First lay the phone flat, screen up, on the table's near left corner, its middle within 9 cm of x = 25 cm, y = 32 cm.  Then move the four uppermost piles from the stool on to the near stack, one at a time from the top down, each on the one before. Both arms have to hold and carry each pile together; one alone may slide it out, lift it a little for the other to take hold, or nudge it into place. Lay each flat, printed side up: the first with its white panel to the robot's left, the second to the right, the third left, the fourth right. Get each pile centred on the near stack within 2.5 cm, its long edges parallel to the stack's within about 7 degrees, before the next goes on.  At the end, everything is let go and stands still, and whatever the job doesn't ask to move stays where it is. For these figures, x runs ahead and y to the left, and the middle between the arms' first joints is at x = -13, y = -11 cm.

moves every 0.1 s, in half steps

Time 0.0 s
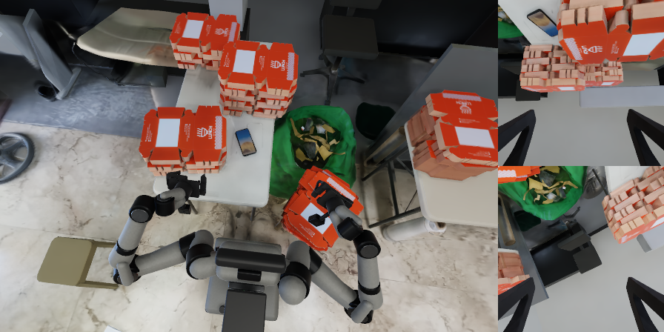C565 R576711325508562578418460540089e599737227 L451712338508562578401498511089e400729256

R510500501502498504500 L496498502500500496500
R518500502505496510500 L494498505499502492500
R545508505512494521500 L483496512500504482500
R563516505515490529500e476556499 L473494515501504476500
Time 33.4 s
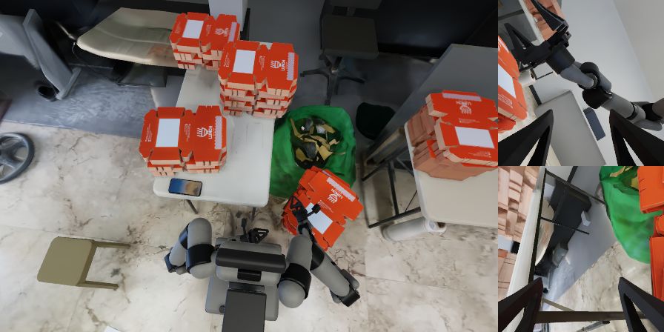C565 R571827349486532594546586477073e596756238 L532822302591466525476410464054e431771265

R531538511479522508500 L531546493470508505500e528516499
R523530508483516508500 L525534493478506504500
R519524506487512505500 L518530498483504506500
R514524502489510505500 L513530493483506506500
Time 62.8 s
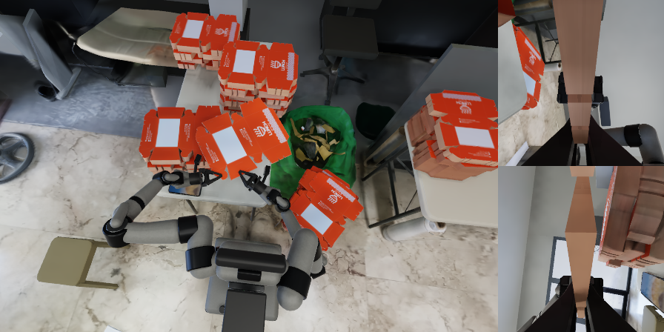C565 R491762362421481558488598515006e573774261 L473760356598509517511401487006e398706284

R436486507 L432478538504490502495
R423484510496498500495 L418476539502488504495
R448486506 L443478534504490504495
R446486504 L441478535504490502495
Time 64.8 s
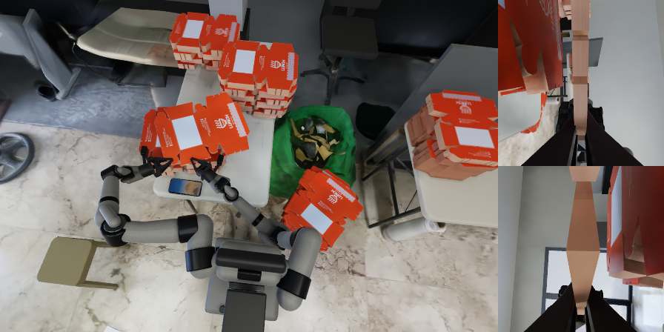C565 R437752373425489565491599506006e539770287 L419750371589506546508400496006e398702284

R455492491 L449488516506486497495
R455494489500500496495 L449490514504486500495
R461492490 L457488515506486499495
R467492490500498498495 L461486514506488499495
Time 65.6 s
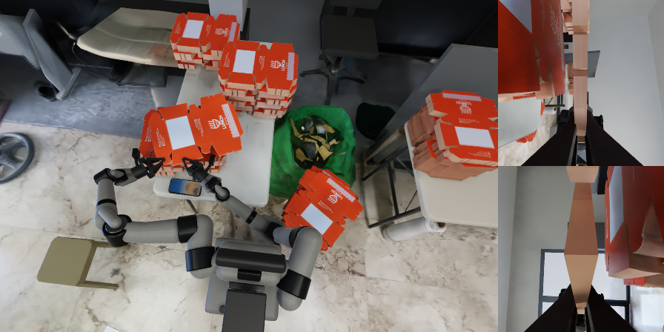C565 R428753373426493566493600503006e533766292 L409751372584504554505400498006e398705285

R475494489 L471488511506492501495
R477492490 L471488511506492501495
R479490490e495488513 L475486511506492501495
R485490490e499490512 L479484512506494501495
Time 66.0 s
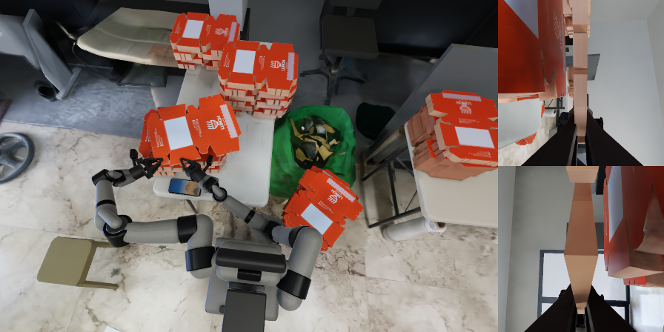C565 R425753373426493567493600503006e532765293 L407751372583504555505400499006e398706285

R489490489 L483484510506494501495
R491492489 L485486510506496503495e502492502
R491492489 L487486509506496503495
R493492491 L487482511508496503495
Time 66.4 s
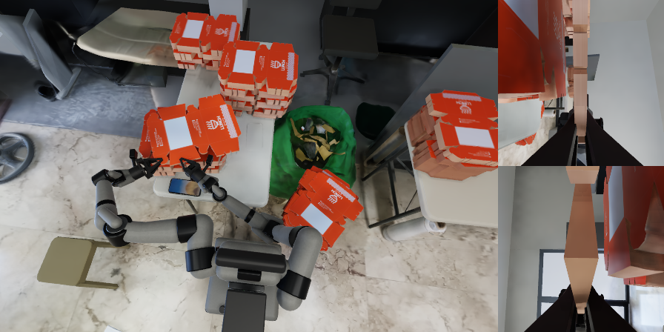C565 R425753373426493566494600503006e532764294 L406752372583503556505400499006e398706285

R491490491 L487484509506496503495
R491490491 L487484511506496503495
R493490491 L487484511506496503495
R491496491502498500525 L487476509510496499495
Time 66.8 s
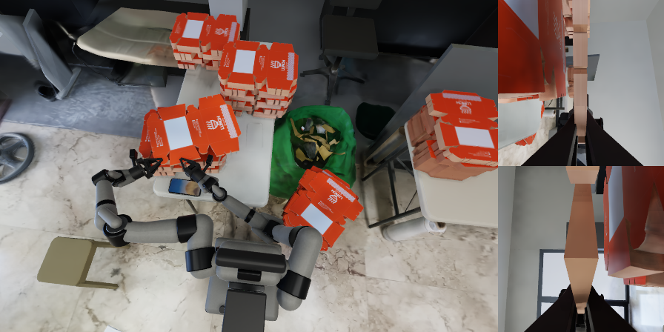C565 R425753373426493566493600503008e532765294 L406752372583503556505400499006e398706285

R491502491502498500525 L487468509514496496495
R511506471502496500540 L489470509512496497495
R533518452502496500525 L497474508510498495494
R554528456502496498512 L497476510510498495493
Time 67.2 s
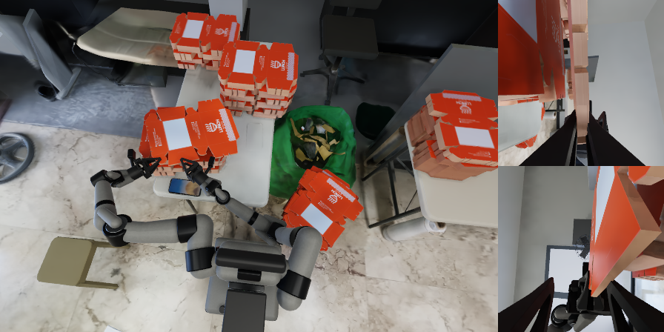C565 R428749369425488565490599507051e536766292 L405751372582502557505400497007e398706285

R563544471e572514478 L497476510510498497493
R568548480497500494500e576508482 L499474510510498497493
R543540491497500494500 L501470512510498495493
R542530501498500496500 L503474510508500495493
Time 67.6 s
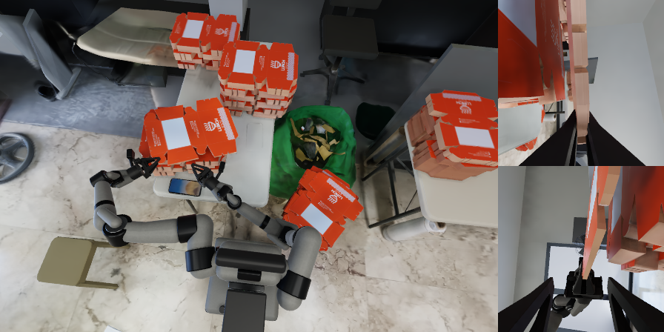C565 R439753364424487563490599509052e549768288 L404751372582502558505400496008e398706285

R558518514500500500500 L503480508506500497493
R575522522 L502486504
R548528513498500496500 L500492502
R545526511e542490497
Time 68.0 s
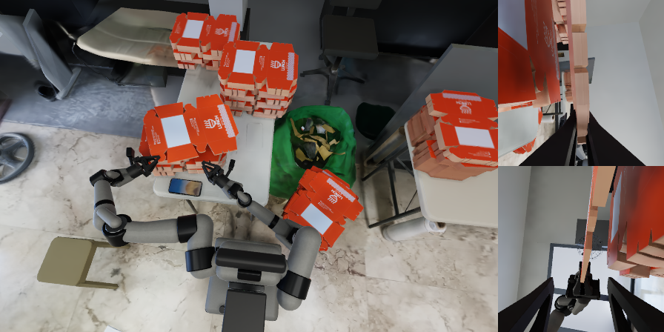C565 R451753367424484563488599511052e559768287 L404748373582499558504400493008e398705285

R558522516e550486499
R575524528497500492500
R548528515497500492500
R546528513495500492500
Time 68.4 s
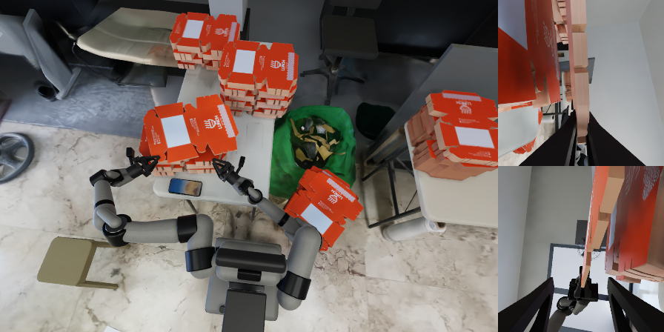C565 R462754371424484563489599511052e567765287 L404748373582499558504400493008e398705285

R556528516493500493500
R575528528493504491500
R548528517493502493500
R544524513491502493500
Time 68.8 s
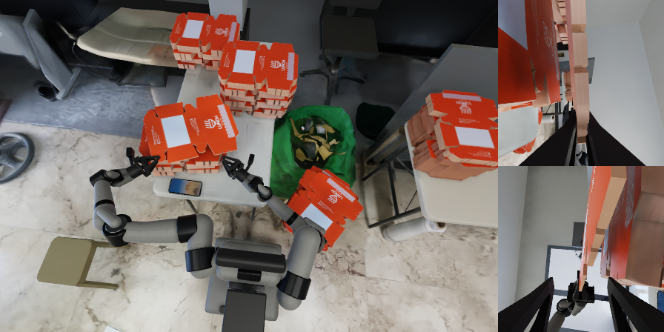C565 R473754375424487563490599509052e574762285 L404748373582499558504400493008e398705285

R548520517491502493500
R557522522493504491500
R544528515491502489500
R533528508491500491500e522484500
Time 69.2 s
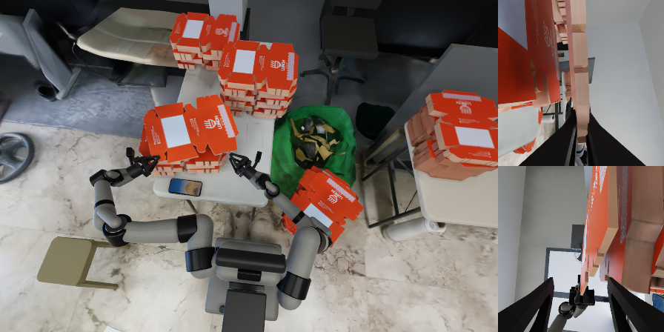C565 R482754378424490564492599507052e579759285 L404748373582499558504400493008e398705285

R529524511491502493500
R525522509493502493500
R521522508493502493500
R517522506493500493500
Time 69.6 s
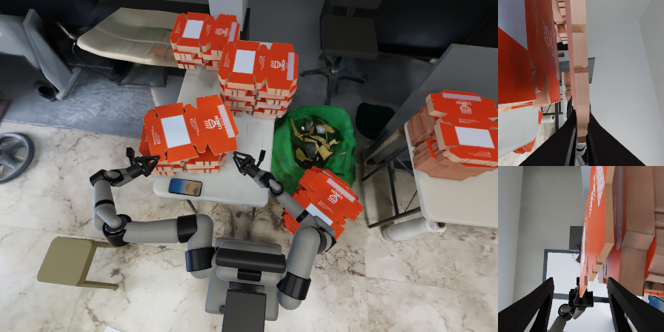C565 R486754380424491565493600506052e582757285 L404748373582499558504400493008e398705285

R517524504493500493500
R517524506493502493500
R519526506491502493500
R515524504493502495500
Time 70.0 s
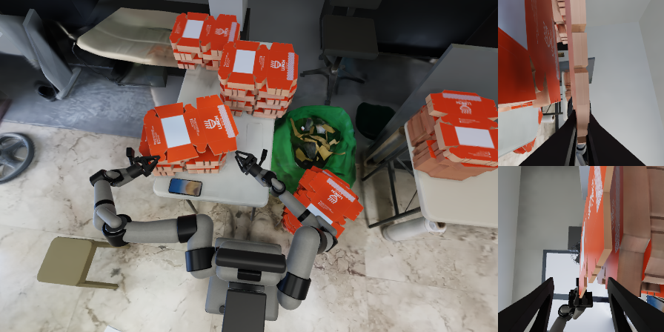C565 R488754381424493565494600505052e583756285 L404748373582499558504400493008e398705285

R510524503495502494500
R506524501493502495500
R506524501493502495500
R506524499493500495500
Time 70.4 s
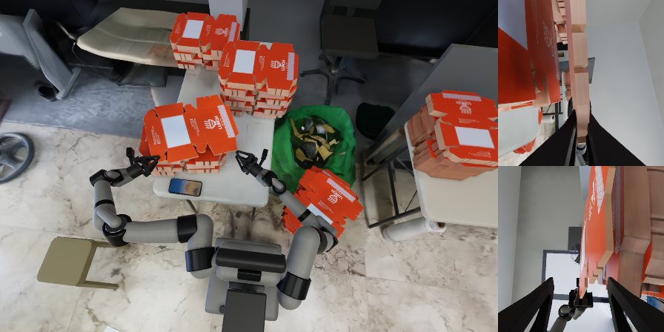C565 R489754381424493565495600505052e583756285 L404748373582499558504400493008e398705285

R506526501493500495500
R504518502
R502514500
R502510500
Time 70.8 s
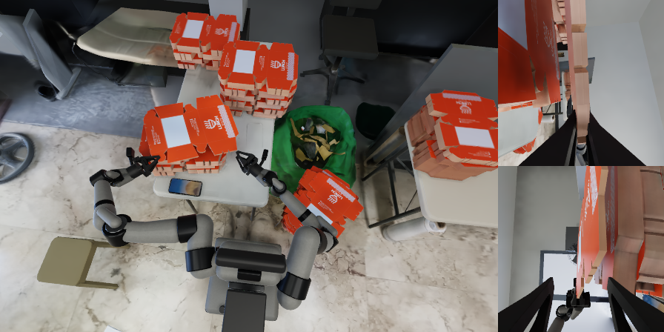C565 R489755381424495565496600503052e583756285 L404748373582499558504400493008e398705285

R500508500
hold
hold
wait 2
R480508516499500506500
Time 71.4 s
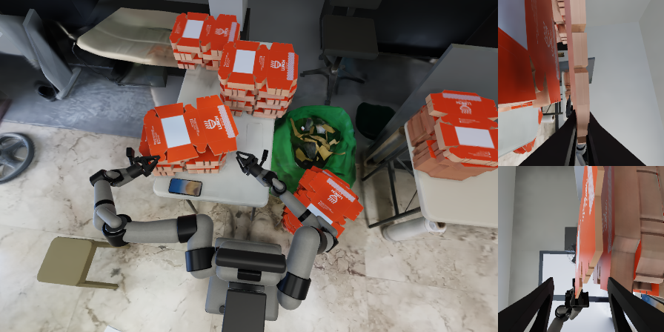C565 R489757382425496565496600502052e582756285 L404748373582499558504400493008e398705285

R463514532497500510500
R467502526499498510500
R464486518503496508500
R464484520505498506500e462512518
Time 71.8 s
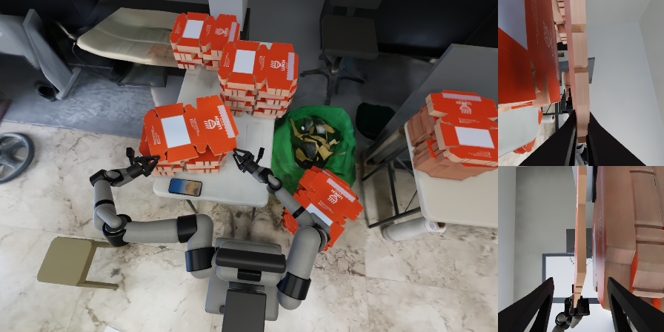C565 R484760387425495566492600499052e576758289 L404748373582499558504400493008e398705285

R464488518503498506500e460514516
R471490515503500506500
R487496511
R489492509502500502478
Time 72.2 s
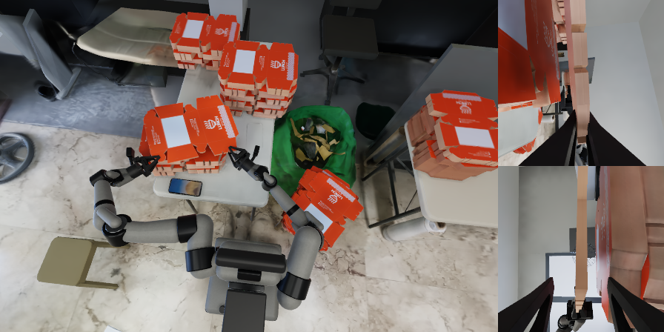C565 R480759390424493565490599499052e571760291 L404748373582499558504400493008e398705285

R487492511502500500478
R487490511502500500490
R485486510
R483490510
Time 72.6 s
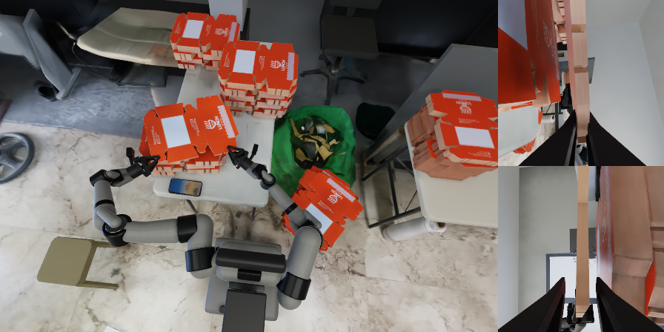C565 R478759392425493565489599499029e569760293 L404748373582499558504400493008e398705285

R485492510
R489490505504500502471
R492488503504498502471
R496492500502498500485
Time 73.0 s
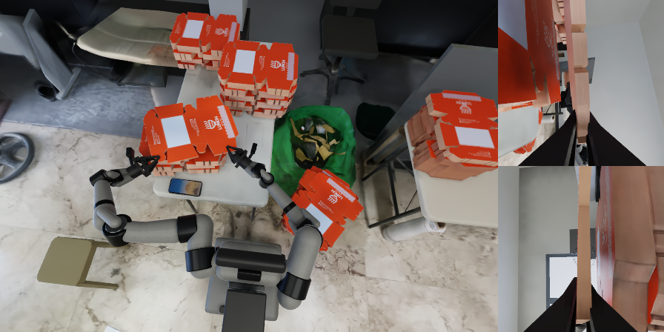C565 R477759393425493566489599499006e567760294 L404748373582499558504400493008e398705285

R496492498502498500495
R496492498502500500495e496504498
R496490498504500500495e494504499
R498496498
hold
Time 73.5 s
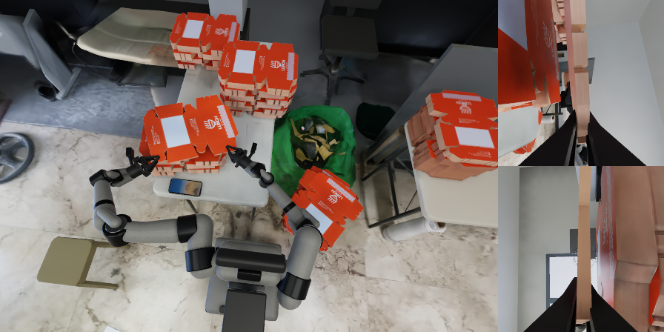C565 R476759393425492565490599500006e567760294 L404748373582499558504400493008e398705285

hold
hold
hold
hold
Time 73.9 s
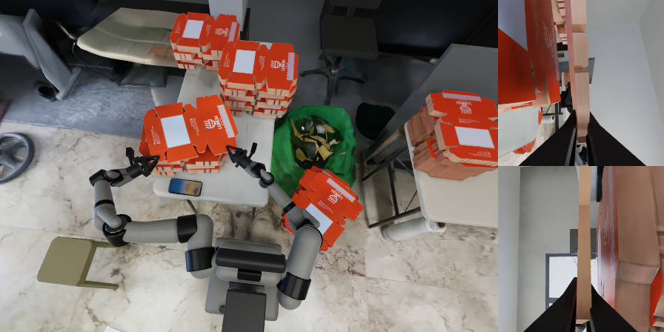C565 R477759393425492566490599501006e567760294 L404748373582499558504400493008e398705285

hold
R497496494500496498495 L495504507498496500493
R495494489502492498495 L489508513498492498493
R485486473505486493495 L475514529498484498493
R480478462507480491495 L466514542498478498494
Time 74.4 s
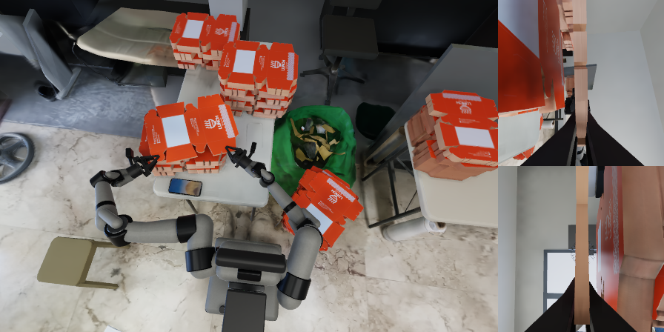C565 R475757391422493562493600502006e568759294 L401751377577500563504400496006e398709285

R480482464507482491495 L470510539498480498494
R483488472503486494495 L479510528498486500495
R488486479506490499495 L488510515500492500525
R490478485509494507495 L491510507500496500525
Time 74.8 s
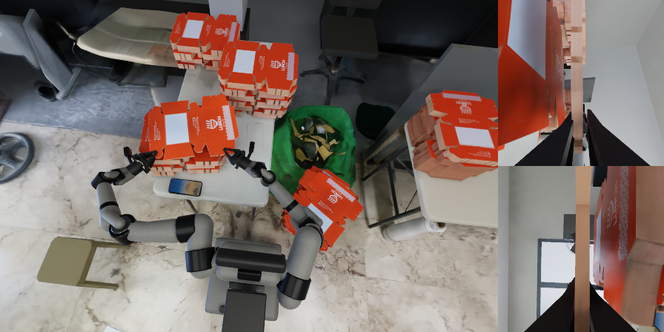C565 R474755388418496557497600504006e570757295 L399752381572499569502400496011e399714287

R493480489507496507495 L519512490498508504535
R493482493503496508495 L544520477494518505518
R493480495503496508495 L538526476492516505508
R494478497503498508495 L532530478492514503500
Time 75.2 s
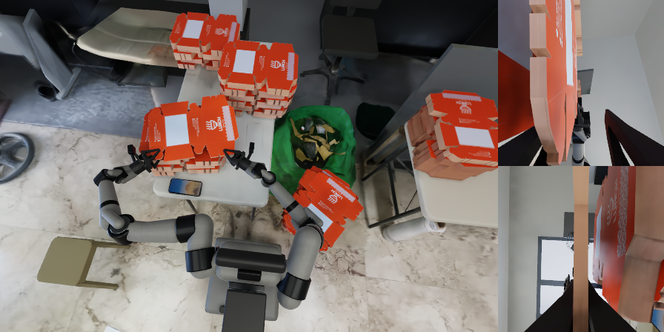C565 R474756387417495556497600505006e570758295 L404750381577497564502400493045e399712287

R494478499503498508495 L534530476490514505500
R494478499503498508495 L536528478490514505500e500490500
R496482498503498506495 L522528481492510505500
R496484498 L517526490492506505484
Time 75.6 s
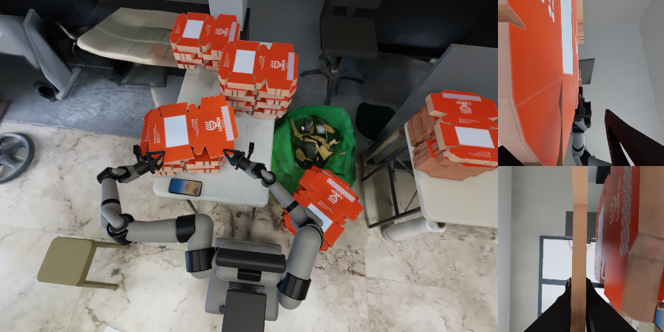C565 R473755386417493555496600506006e570758295 L410751378582499557502400494042e399711287

R498486500 L518526496494504505484
R498490500 L520524496494504505492
L516526496494504503500
L511526495492502505500
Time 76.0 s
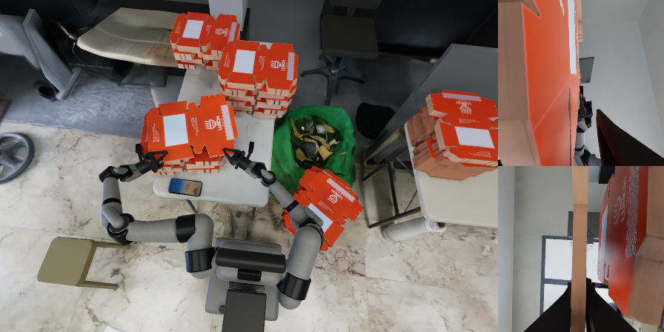C565 R473754387417492555494600506006e570757295 L412750379582498557502400493029e399711287

R498504498498500496495 L511528493492502505471
R498510498495500494495 L509526491492504503471
R498516498495500492495 L509524491494504501485
R498518496495500492495 L509522491494504501495
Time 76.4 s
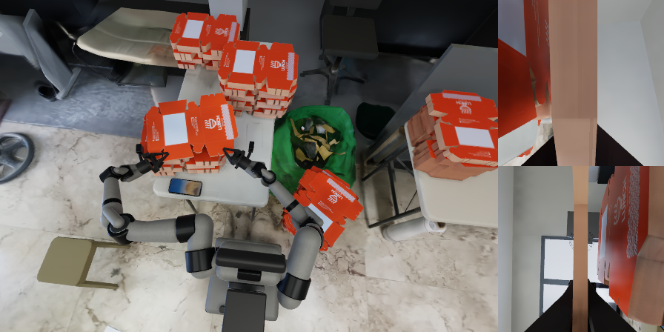C565 R473753387417493555495600506006e570757295 L412751379582500557503400494006e399711287

R498516496495500494495 L509520491494504503495
R498514496 L509520491494504503495
R498514496 L511518491494504501495
R498514496 L511518491494504501495
R498512496 L509518491494504501495
R498514496 L509518491494504501495
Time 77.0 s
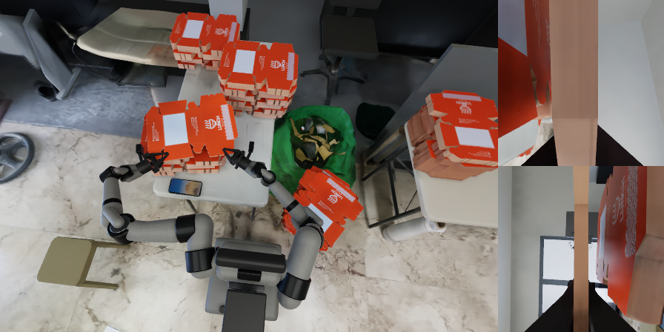C565 R473754387417493555496600505006e570757295 L412752379582500557503400495006e399711287

R498514496 L511518491494504501495
R498512496 L511518491494504501495
R498512496 L511518491494504501495
R489512493494498497495 L499514494492500503495
R479512490492496497495 L489512495490496503495
R458510480488492499495 L464506502484488504495
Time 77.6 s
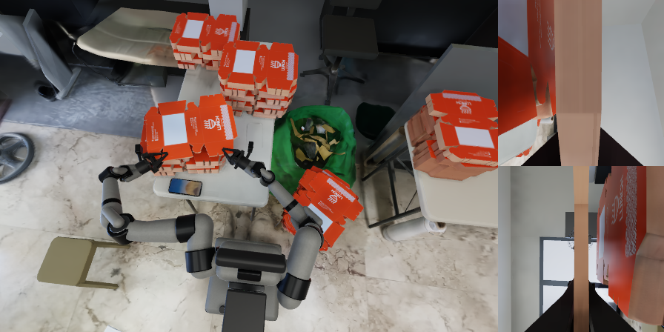C565 R472754387417494556496600504006e569757296 L411751379582500558503400496006e399711287

R441510472484490500495 L445504508481482506495
R430508465482486500495 L433498513483478506495
R430504467482486502495 L433496517483478506495
R447504474486488500495 L451500513487484505495
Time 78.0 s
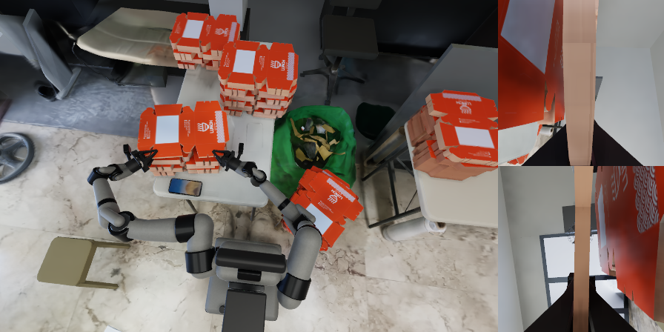C565 R460753383414498551493599492006e563758298 L399749382572511568505401510006e400710289

R461506478490492499495 L467504510490488505495
R480504484494494499533 L484506504494494505495e507486513
R486506483496494496533e505490508 L492510499e507484511
R516510480500496496524e527494493 L498508500
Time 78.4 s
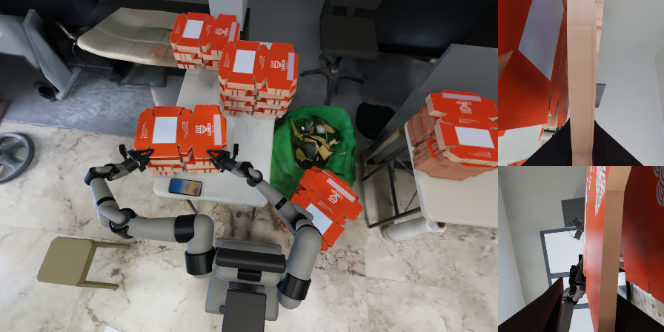C565 R456752380412498548492599489033e561757300 L395749382569514571507401513006e401708291

R546512479502500498505 L498504502
R568528476504500500500 L496510498
R570532478504500500500 L493512495
R565532485504502500500 L491510495
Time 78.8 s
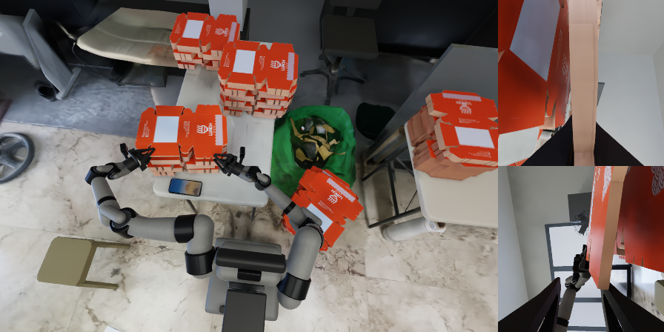C565 R465750374411492545489599495038e570758295 L396748383570513570506401512006e401708291

R540528494 L492510497e507488509
R516526496502500496500 L496508498e509488513
R497528488503496494500 L504496502
R492530485505494493500 L508496501
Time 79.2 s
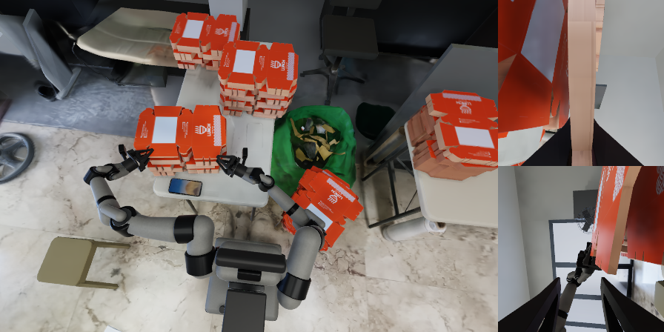C565 R466749372410488543487599501038e572758293 L395749383569515571508401513006e402707292

R490530483507492493500 L506500499
R490532485505492493500 L504502500
R495530490503494494500
R495528490503494494500
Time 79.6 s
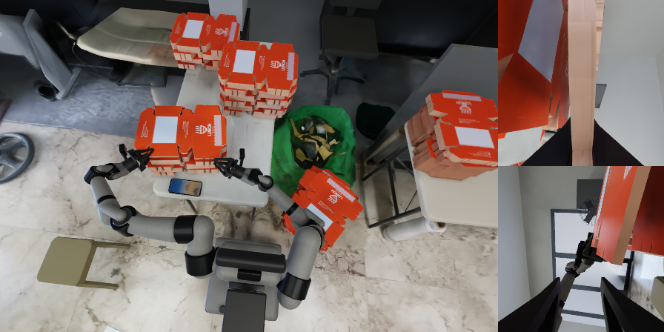C565 R464749368408485536487599506038e572757294 L395749383569515571507401513006e402707293

R497530492503496492500
R496528498505494491500 Le507492509
R494524503507492491500 Le507492511
R499524506505496491500
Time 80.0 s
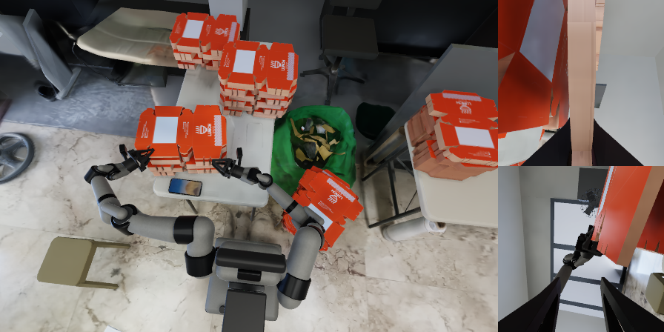C565 R462749367406485531487599511038e571756295 L395750383569515571507401513006e403706294

R503522506499500494500
R507528505497502494500
R509530505497502494500
R509530505495502492500
